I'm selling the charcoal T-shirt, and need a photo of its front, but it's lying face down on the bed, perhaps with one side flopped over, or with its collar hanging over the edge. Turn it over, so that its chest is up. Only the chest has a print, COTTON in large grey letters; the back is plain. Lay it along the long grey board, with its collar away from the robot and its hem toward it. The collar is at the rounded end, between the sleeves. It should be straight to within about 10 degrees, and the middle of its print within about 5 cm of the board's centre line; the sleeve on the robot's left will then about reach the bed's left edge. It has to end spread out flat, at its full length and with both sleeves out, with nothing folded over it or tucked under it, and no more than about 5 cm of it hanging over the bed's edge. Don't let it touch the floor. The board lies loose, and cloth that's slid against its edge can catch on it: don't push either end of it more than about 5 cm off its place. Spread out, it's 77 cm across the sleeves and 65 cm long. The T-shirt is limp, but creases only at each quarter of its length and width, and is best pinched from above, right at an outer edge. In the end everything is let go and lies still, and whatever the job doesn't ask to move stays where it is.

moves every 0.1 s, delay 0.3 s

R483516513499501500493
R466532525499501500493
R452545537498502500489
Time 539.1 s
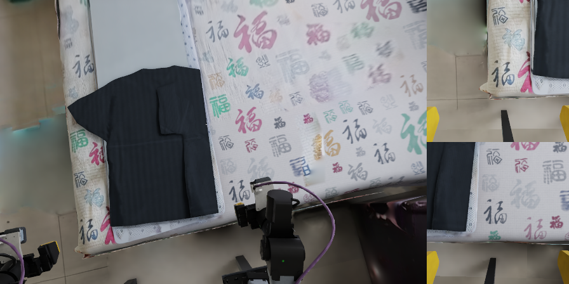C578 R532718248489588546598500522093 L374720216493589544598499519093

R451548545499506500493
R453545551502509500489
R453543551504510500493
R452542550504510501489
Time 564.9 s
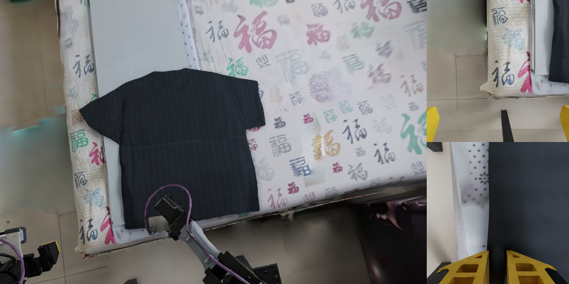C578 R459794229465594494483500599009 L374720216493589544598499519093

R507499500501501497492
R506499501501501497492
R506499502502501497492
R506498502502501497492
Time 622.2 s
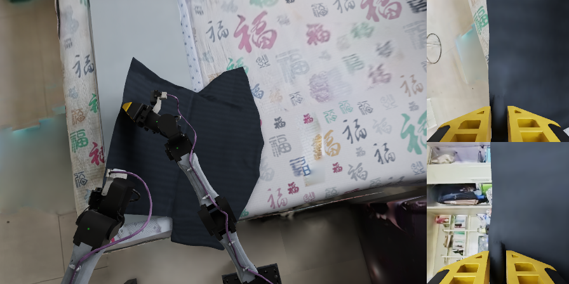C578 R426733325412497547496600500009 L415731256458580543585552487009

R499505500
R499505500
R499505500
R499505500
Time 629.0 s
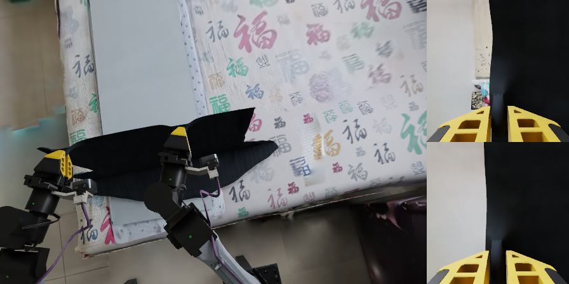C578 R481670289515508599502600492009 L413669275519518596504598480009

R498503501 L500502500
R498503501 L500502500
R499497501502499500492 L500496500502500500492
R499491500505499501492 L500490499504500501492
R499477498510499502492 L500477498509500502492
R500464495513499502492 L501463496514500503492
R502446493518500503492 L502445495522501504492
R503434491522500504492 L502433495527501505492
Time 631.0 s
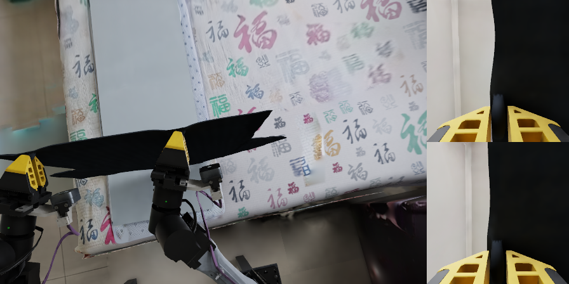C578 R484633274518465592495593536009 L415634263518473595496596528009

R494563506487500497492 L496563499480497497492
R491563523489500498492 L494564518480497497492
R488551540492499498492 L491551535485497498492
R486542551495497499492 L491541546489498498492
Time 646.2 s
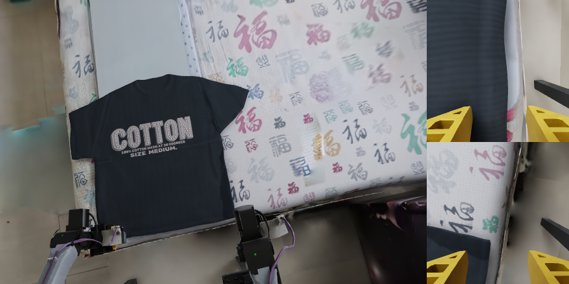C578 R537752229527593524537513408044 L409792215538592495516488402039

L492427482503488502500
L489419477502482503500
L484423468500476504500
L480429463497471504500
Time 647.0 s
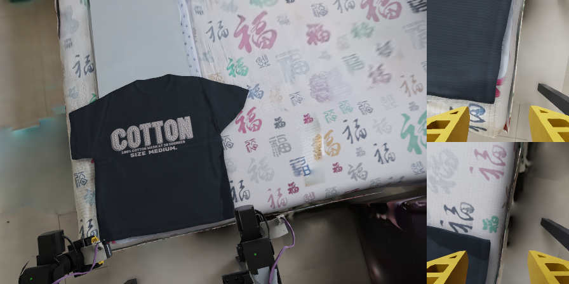C578 R537752229527593524537513408044 L406759210535592517533505406043

L492504497494495503500
L492504499496496503500
L493503501497497502500
L495502502498498502500
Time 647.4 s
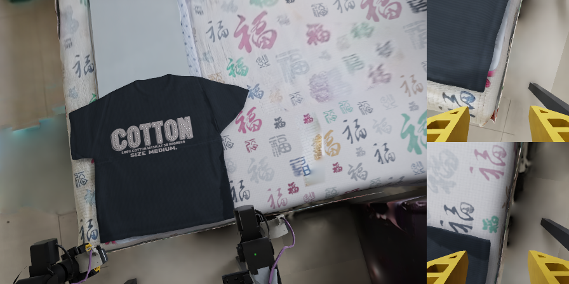C578 R537752229527593524537513408044 L405753204533593518543502410043

L497500502
L499499502
hold
hold
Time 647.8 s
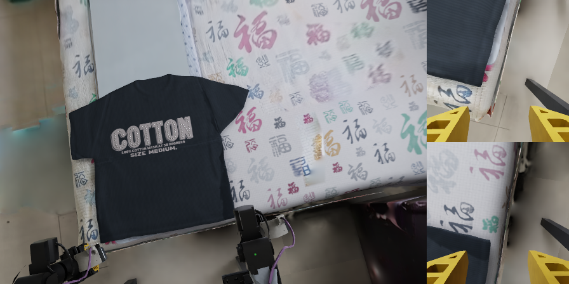C578 R537752229527593524537513408044 L404754204530594515546499411043

hold
hold
hold
hold
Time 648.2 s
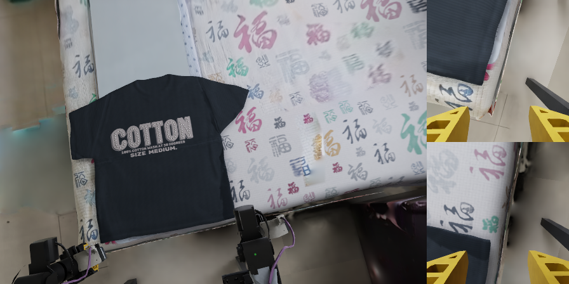C578 R537752229527593524537513408044 L403754204530594515546500411043

hold
hold
hold
hold
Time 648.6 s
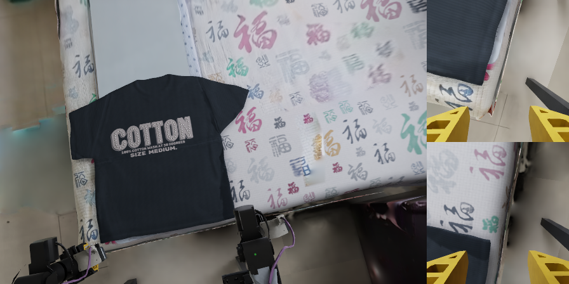C578 R537752229527593524537513408044 L403754204530594515546500411043

hold
hold
hold
hold
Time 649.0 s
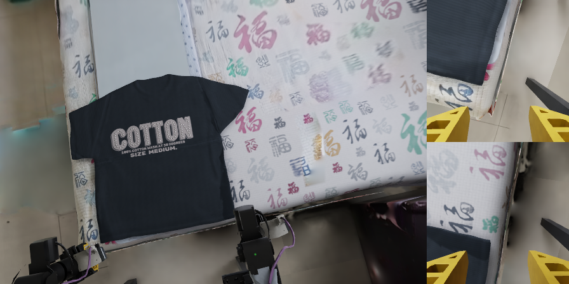C578 R537752229527593524537513408044 L403754204530594515546500411043

done
